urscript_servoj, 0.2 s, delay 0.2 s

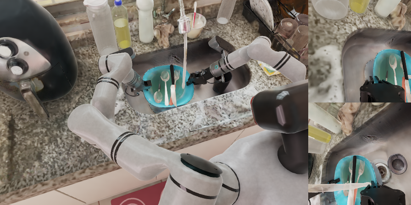R joints 46 108 -100 -71 -124 -67 223, 445 -14 106, 30 53 -79, -14 -80 -59, 5. L joints -51 -82 116 58 98 65 -192, 475 181 110, 27 -34 -90, -17 -94 30, 11. Camera -38 304 869, 49 -16 -86, -31 -95 0
servoj([0.8031, 1.8846, -1.7446, -1.2367, -2.1639, -1.1652, 3.8867]) # right
rq_move(235) # right
servoj([-0.8844, -1.4354, 2.0316, 1.0130, 1.7157, 1.1274, -3.3550]) # left
rq_move(209) # left

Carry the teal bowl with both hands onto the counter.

servoj([0.9319, 1.8062, -1.6898, -1.4278, -2.1459, -1.3637, 4.1190]) # right
rq_move(255) # right
servoj([-0.9028, -1.2456, 1.9487, 1.1591, 1.6184, 1.2941, -3.4296]) # left
rq_move(255) # left
